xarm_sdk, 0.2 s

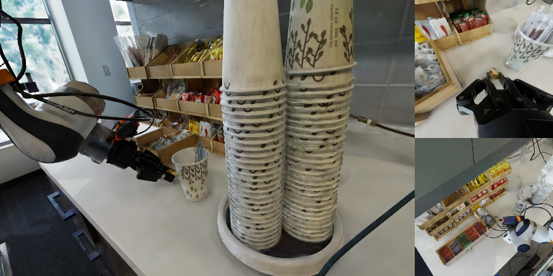R 484 -69 25, 61 -44 -66, -59 -81 0, 32. Camera 209 -508 331, 66 65 -38, 66 -74 -11
arm.set_servo_cartesian([483.8, -69.4, 25.2, 179.8, -48.6, -35.8])
arm.set_gripper_position(306)

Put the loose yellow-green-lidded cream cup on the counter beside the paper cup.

arm.set_servo_cartesian([490.8, -65.7, 20.9, 180.7, -49.8, -35.4])
arm.set_gripper_position(0)
